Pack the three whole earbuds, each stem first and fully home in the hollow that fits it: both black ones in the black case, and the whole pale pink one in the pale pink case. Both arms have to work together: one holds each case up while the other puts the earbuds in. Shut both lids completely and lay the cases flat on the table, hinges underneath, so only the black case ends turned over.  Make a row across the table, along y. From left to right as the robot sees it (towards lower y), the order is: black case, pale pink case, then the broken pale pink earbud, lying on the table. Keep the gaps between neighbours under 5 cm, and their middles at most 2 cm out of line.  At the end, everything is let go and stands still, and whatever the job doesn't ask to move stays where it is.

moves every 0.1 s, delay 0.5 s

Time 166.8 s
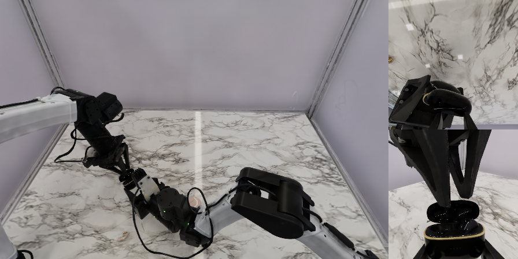C541 R456653356425505566566498575053 L451643360536593493512503599024

R499506498499498497490 L521485499501505488500
R499505499 L520486499501504488500
R500504500 L518488498500504489500
L515491497499502490500
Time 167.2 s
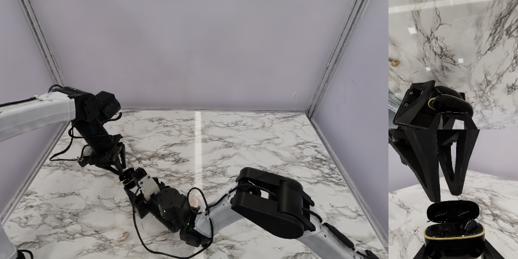C541 R456653356425505566566498575053 L450643359534594492512504599024

L512492498499502492500
L509494498500501494500
L506495500500500496500
L503497500
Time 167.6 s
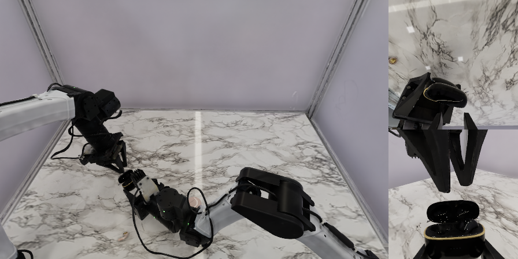C541 R455655355424508564564497577053 L452641360537593492514503599024

L501498500
hold
hold
hold
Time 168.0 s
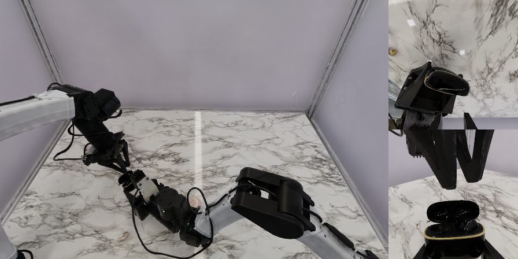C541 R455655355424508564564497577053 L454640359542590490515504599024

hold
hold
hold
hold
